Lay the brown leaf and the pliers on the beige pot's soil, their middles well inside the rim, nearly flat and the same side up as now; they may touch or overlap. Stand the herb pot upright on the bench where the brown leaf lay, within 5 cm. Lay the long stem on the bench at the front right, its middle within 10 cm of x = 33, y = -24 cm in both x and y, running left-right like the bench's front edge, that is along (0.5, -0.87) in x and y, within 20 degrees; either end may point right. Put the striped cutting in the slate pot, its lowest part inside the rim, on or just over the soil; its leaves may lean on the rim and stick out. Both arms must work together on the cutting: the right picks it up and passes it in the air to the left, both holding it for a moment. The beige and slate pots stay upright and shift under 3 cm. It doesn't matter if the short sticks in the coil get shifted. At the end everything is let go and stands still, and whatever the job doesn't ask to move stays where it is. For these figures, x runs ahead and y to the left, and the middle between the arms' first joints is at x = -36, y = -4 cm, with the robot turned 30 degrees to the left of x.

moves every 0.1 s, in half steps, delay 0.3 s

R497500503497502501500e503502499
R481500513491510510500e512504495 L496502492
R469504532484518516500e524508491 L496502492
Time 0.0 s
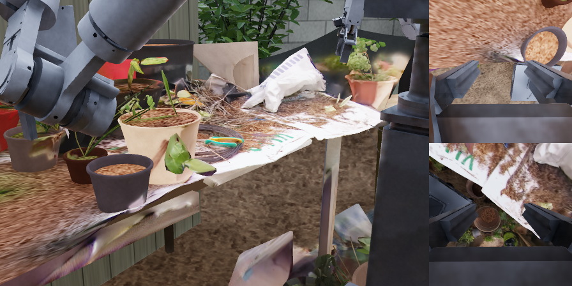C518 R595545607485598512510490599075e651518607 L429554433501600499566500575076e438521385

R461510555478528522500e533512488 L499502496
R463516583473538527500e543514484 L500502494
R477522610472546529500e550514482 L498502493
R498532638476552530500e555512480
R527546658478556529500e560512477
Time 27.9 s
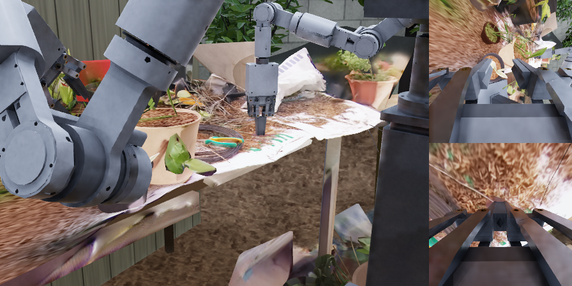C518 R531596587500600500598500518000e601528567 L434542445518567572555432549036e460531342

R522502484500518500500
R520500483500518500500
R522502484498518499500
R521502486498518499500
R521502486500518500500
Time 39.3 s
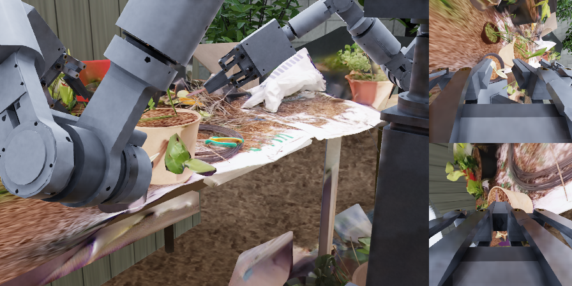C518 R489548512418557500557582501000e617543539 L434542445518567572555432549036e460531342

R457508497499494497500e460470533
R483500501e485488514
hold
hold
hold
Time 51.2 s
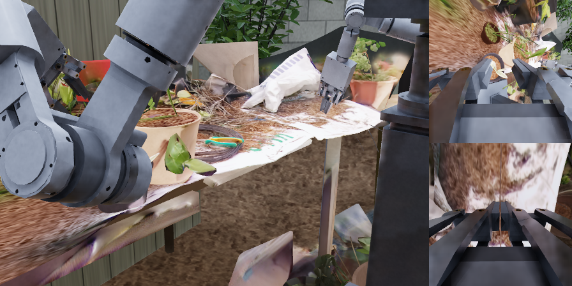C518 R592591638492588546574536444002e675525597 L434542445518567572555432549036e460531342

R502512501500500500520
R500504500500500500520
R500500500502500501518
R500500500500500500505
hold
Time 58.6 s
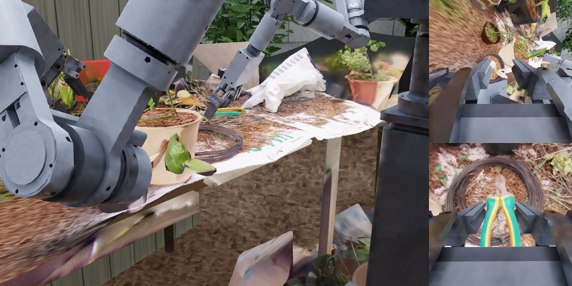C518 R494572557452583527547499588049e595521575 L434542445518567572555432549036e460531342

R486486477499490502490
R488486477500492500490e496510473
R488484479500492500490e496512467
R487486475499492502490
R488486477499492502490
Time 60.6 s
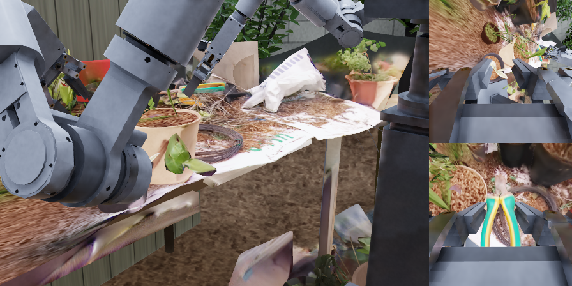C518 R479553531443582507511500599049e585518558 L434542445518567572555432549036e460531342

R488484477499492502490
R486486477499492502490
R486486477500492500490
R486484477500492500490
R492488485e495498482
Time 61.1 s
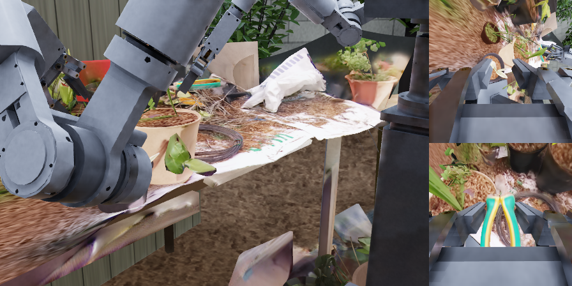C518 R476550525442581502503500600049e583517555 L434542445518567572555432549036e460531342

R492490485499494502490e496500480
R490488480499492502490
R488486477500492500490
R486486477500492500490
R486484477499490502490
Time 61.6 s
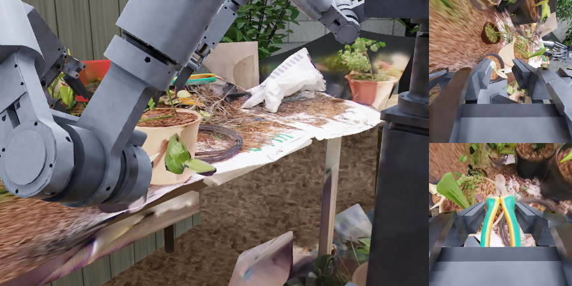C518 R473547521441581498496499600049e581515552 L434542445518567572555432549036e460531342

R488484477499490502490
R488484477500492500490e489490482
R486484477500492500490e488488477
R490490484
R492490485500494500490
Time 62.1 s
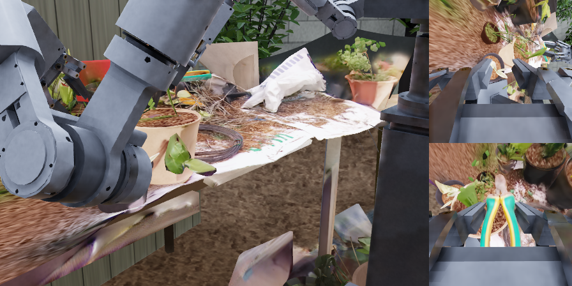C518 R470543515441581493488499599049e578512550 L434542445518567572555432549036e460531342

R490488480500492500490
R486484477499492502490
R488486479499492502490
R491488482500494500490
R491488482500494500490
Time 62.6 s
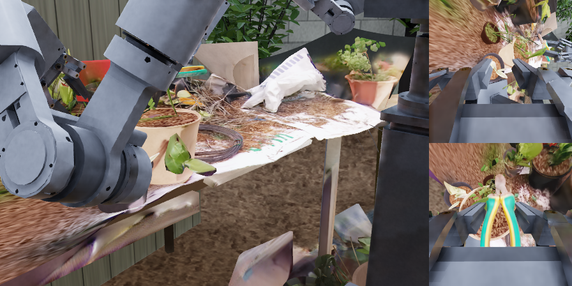C518 R468540510442581490481499598049e576509547 L434542445518567572555432549036e460531342

R490488484
R494492486499496502490e497496484
R494492487499494502490e499498485
R493492489
R495494490500498500490
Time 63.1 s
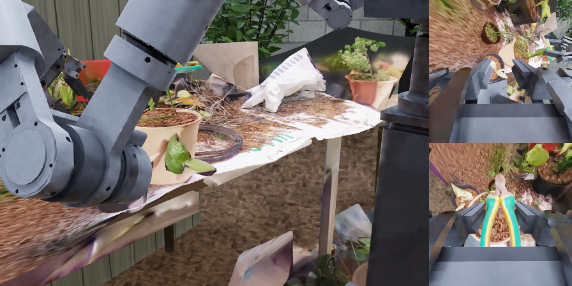C518 R465537505442580486475499597049e573506545 L434542445518567572555432549036e460531342

R498494493
R498496493500498500490
R496496494500496500490
R496494492
R496494492
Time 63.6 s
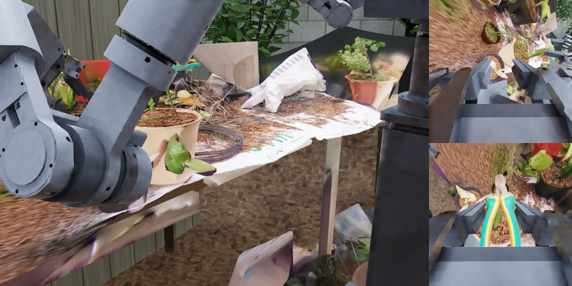C518 R464536504442580485473499596049e573505543 L434542445518567572555432549036e460531342

R496496492500498500490
R497496495
R497496495
R497496495500498500490
R497498495
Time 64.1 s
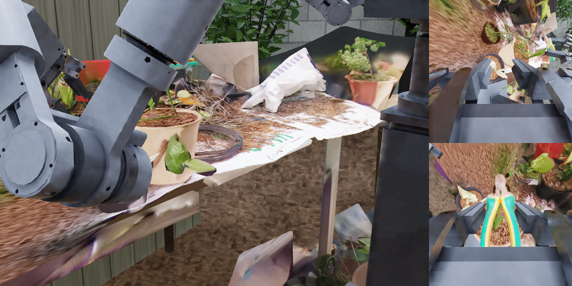C518 R463535502443580484471499596049e572503543 L434542445518567572555432549036e460531342

R497498495
R497496495499498502490
R497496497
R497498497
R499498496500498500490
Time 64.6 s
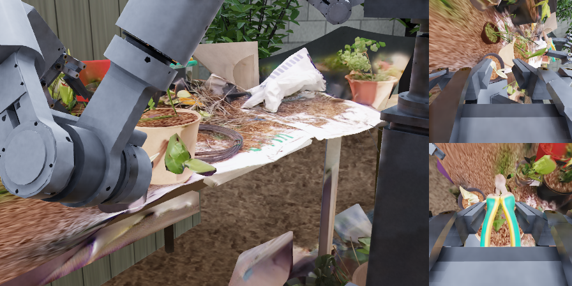C518 R463534501443580483470499595049e571503542 L434542445518567572555432549036e460531342

R497496495
R497496495
R499496496498498499490
hold
hold
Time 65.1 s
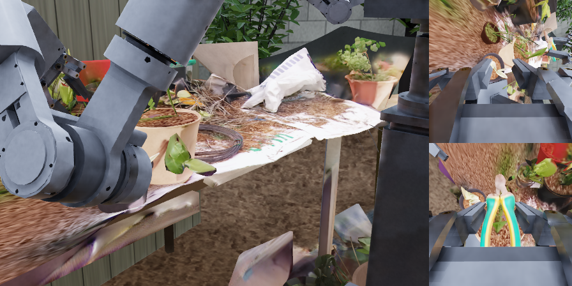C518 R462534500443580482468499595049e571503541 L434542445518567572555432549036e460531342

hold
hold
R496532499e509516490
R494606500e533552483
R500662500e552578477
R509638499e547564479
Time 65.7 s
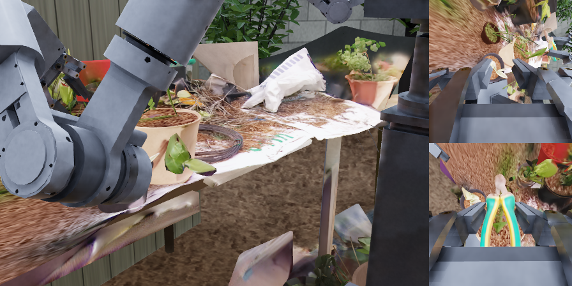C518 R462534500442580481468499595049e572504540 L434542445518567572555432549036e460531342

R507564498e522530490
R503514499
hold
hold
hold
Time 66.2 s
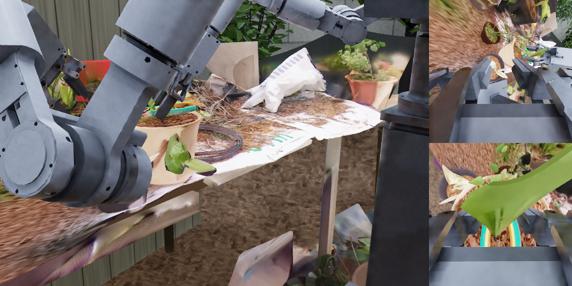C518 R462560499443580481468500595049e580515536 L434542445518567572555432549036e460531342

hold
R500504500
R500506500
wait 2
R500504500e497496516
R500506500e496498518
hold
R499502502
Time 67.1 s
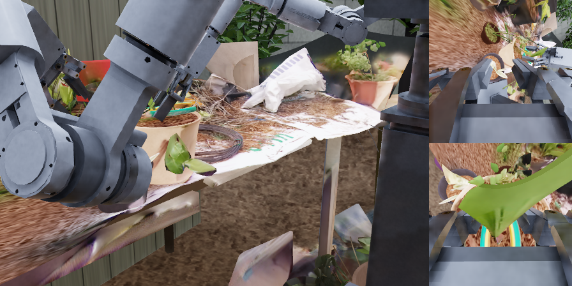C518 R462560498443580480467500594049e580515536 L434542445518567572555432549036e460531342

R500504500
R500506500
R500504500
R500500500
hold
hold
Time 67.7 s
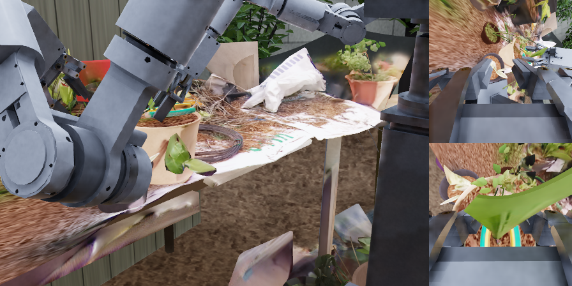C518 R462561498442579480467500594049e580515538 L434542445518567572555432549036e460531342

hold
R501500498500500500515
R500500500500500500515
R500500500500500500513
hold
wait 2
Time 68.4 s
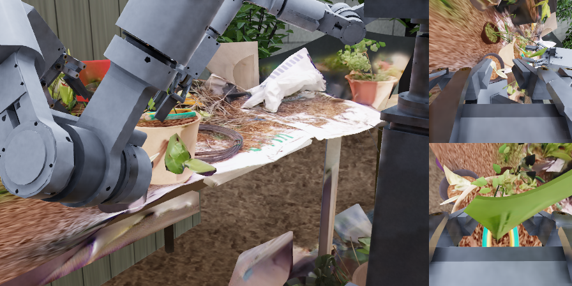C518 R462561498442579480467500594060e579515538 L434542445518567572555432549036e460531342

hold
R500484500
R500468500
R508442507
R517422514
R529416526
R541418536
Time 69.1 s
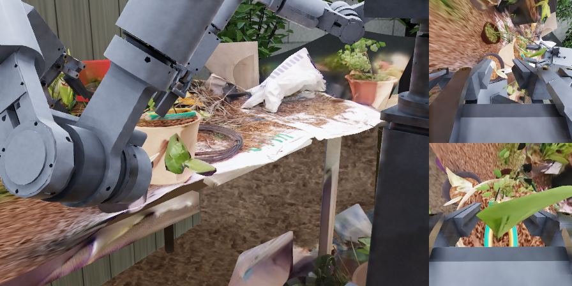C518 R462557498443580480467499594062e579514538 L434542445518567572555432549036e460531342

R544424539
R543428537
R531448527
R521464519
R510482507
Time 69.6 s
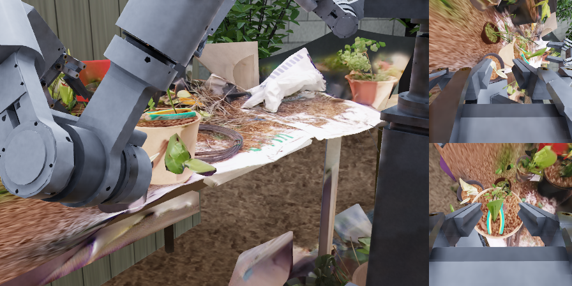C518 R473534507443580480467499594062e577511545 L434542445518567572555432549036e460531342

R501494503
hold
hold
R506502521499504497500e503502509
R521508580498512493500e511506537
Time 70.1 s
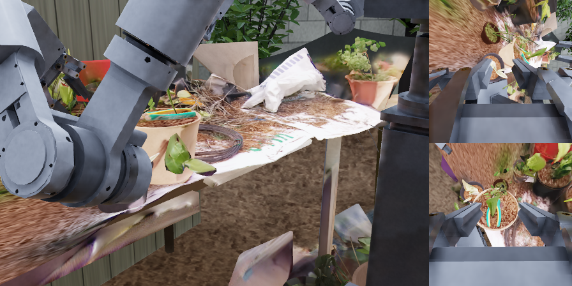C518 R475529510442579481467499594062e577510549 L434542445518567572555432549036e460531342

R547518656498524487500e523510572
R581524721498534480500e539512603
R618522762497542476500e555508625
R656516781496548473500e574504637
R691504775498550474500e590498640
R717492754500550475500e604490634
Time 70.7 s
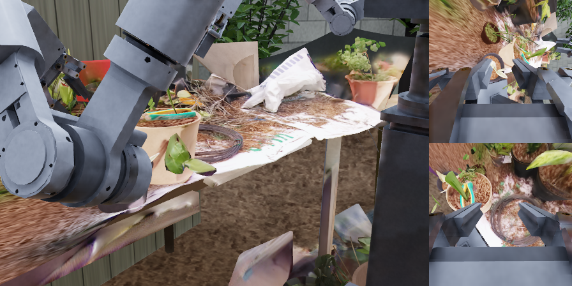C518 R488532546449585490486504599062e583511565 L434542445518567572555432549036e460531342

R726480719501548477500e608482621
R719470677502544480500e608478604
R691466630501536484500e596474581
R650470588502528488500e576478558
R592482548502516492500e547486532
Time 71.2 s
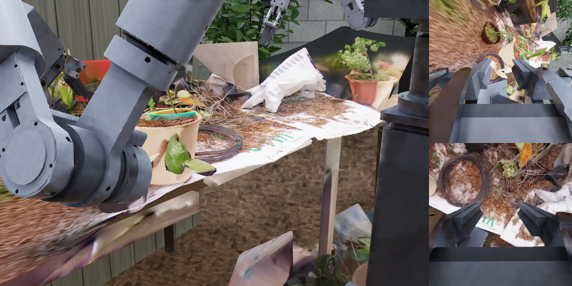C518 R540530609469595507531503595062e606510597 L434542445518567572555432549036e460531342

R534492517501506498500e519494512
R505498504
hold
hold
hold
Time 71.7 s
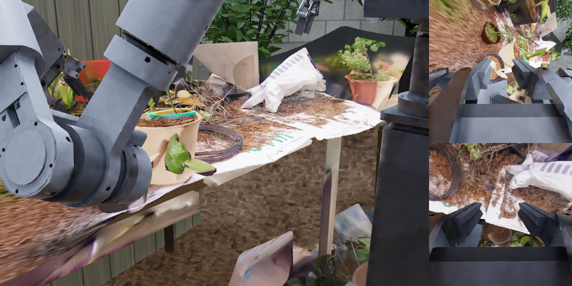C518 R567525626477597512547500588062e621506609 L434542445518567572555432549036e460531342

L497502503e497498501
L489510513497498503500e491494503
L479522525491494508500e482490505
L470532535488492511500e473484506
L462540540485492514500e466480508
L456546547484492518500e462476513
L452546552486492523500e460474513
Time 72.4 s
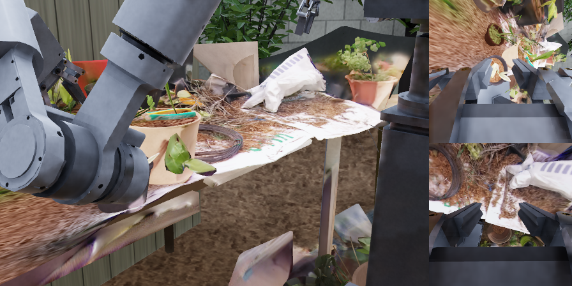C518 R567525626477597512547500588062e621506609 L431547450513572568556438555036e456529343

L453546554487494527500e460470513
L458546554488496530500e460468514
L464544554492500531500e462468513
L473540552494504532500e464468514
L482536549496508532500e465470516
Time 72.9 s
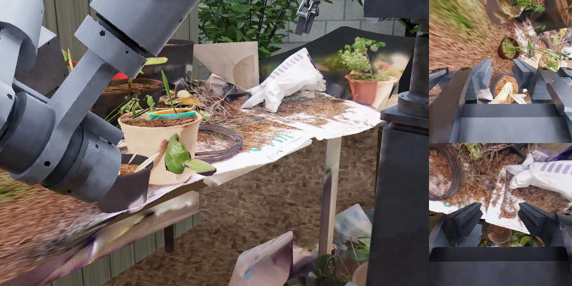C518 R567525626477597512547500588062e621506609 L419559463492580559562458566036e447522346

L492534546497510530500e470472516
L502532540498512527500e474474515
L511528533499514523500e480478510
L513524525501514517500e483482507
L512518516500512513500e488486505
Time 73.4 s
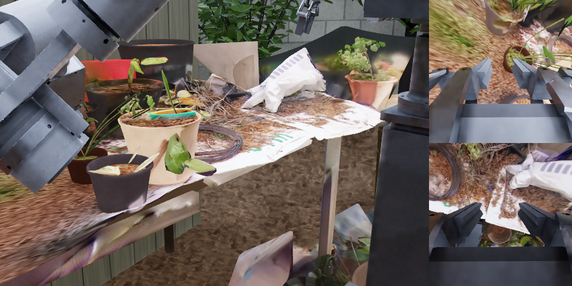C518 R567525626477597512547500588062e621506609 L416569475476578557574477563036e439515350

L508510509499506508500e492492504
L503504505e497498503
hold
hold
hold
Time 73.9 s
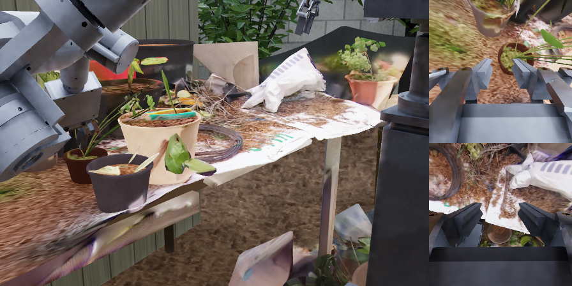C518 R567525626477597512547500588062e621506609 L419574479472575559581486556036e436512351

hold
L494508504500500500495
L491514510501500498495
L489518513501500498491
L487518515500498500494
L489518515500498500495
L493518517
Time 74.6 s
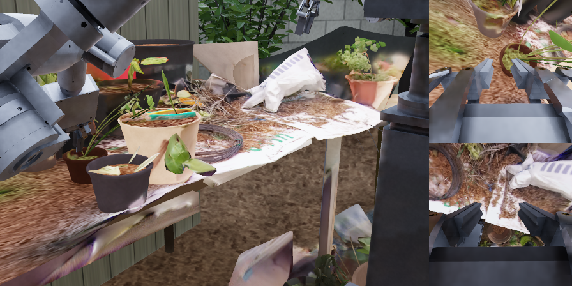C518 R567525626477597512547500588062e621506609 L417575481471575559581486557031e435512352

L493518515
L493518515
L495512509
L499504504500500500475
L499500502500500500475
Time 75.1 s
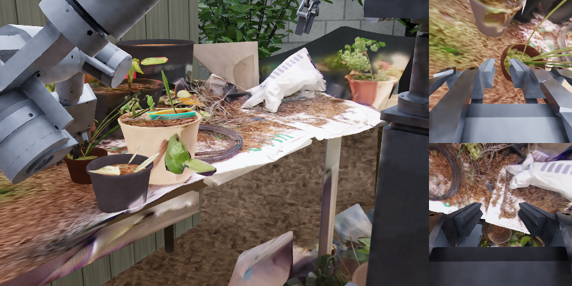C518 R567525626477597512547500588062e621506609 L414580484471575559580486558025e436514356

L500500500500500500487
L500500500500502500494
L500500500500502500494
L500500500500500500494
L502480501
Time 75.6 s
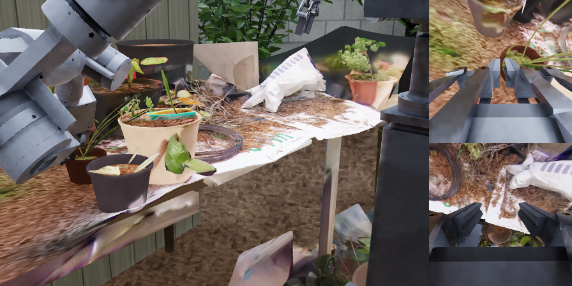C518 R567525626477597512547500588062e621506609 L414581486471575560581485557007e436515357

L502460501
L498452499
L497450501
L499470502
L499488502
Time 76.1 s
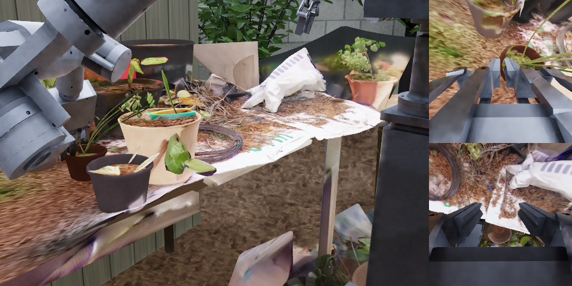C518 R567525626477597512547500588062e621506609 L414577485472576559581486557007e435513357

hold
hold
hold
L499482502
L497464501
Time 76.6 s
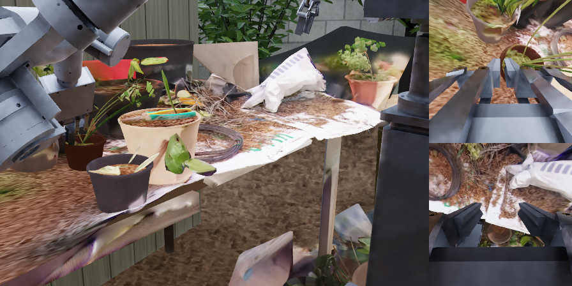C518 R567525626477597512547500588062e621506609 L414572485472576559581486557007e433511358

L497434501
L500412500
L501398503
L501394504
L512396516500508500494
L525398527500514500494
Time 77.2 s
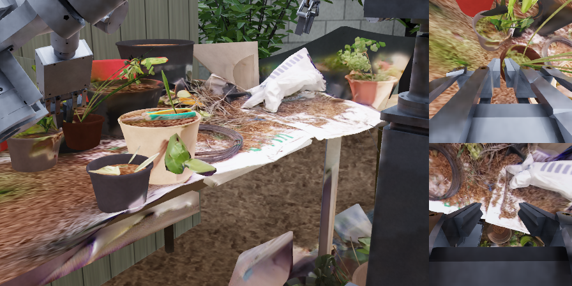C518 R567525626477597512547500588062e621506609 L414558485472576559581486557007e428505360

L536404539502520501494e479472552
L546410546502524501494e484476558
L548420547502522501494
L546422546502524501494
L533440534500518500494
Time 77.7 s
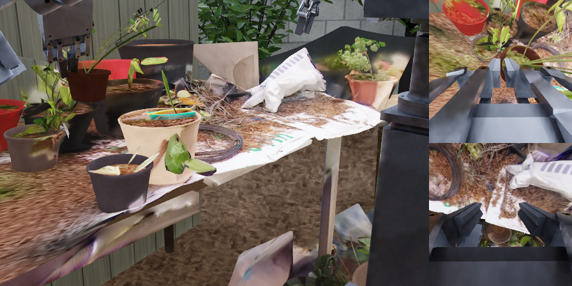C518 R567525626477597512547500588062e621506609 L420532491478576561587487547007e421495369

L522456524500510500494
L513478512
L503494503
hold
hold
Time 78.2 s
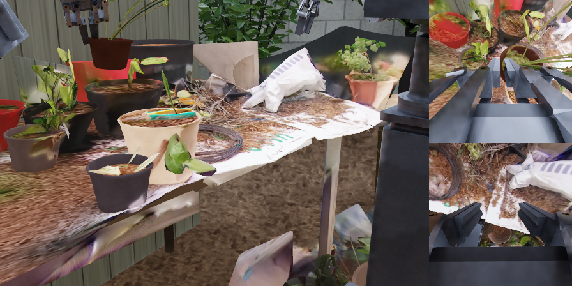C518 R567525626477597512547500588062e621506609 L429517499488576564594487533007e418489381

hold
L508506509501502498494e501502504
L523522535500504494494e505508525
L546546567498504487494e512516554
L572566596497506482494e520520582
L598582620495510482494e530522604
L621594633493512481494e543520623
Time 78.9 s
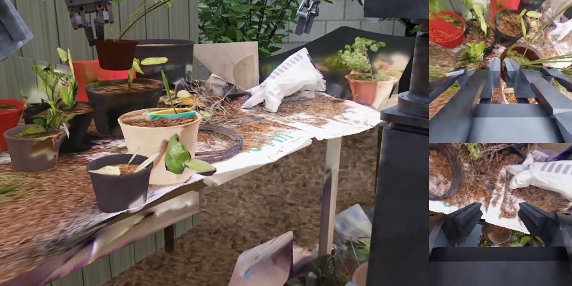C518 R567525626477597512547500588062e621506609 L433520504492576564594484531007e420490386

L640600641493512483494e557516636
L657604640494514487494e573510641
L665602635496514494494e587502641
L667592629497514501494e601494637
L659576620502514507494e612486628
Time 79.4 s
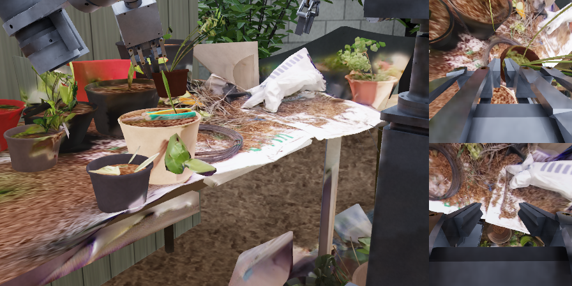C518 R567525626477597512547500588062e621506609 L461545537509580559592471525007e431495415

L648562608505514512494e617480613
L634542599508516515494e618476597
L619522588512514516494e615476579
L599506578512512514494e603476560
L581496563512512514494e587480544
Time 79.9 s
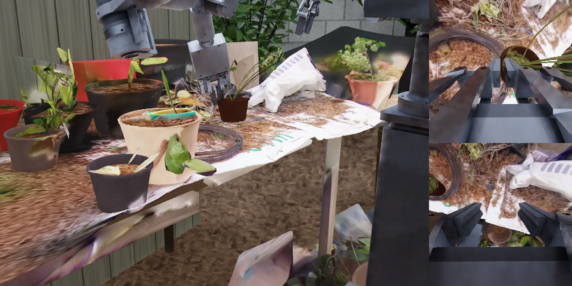C518 R567525626477597512547500588062e621506609 L501567568513581558596475513007e457492447

L561488547511508512494e564484529
L536490526506506506494e537490516
L513494511e513496506
hold
hold
